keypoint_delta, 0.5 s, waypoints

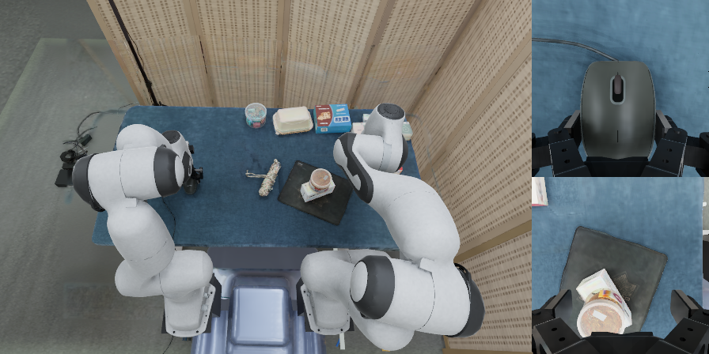R 329 950 521, 0 100 0, -13 0 -99, 85. L -310 1176 596, 0 100 0, 99 0 14, 58. Camera 1210, 1 88 47, 100 -1 0

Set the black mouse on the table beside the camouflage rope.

R500500500500500500500500500 L507491495461499495541499506
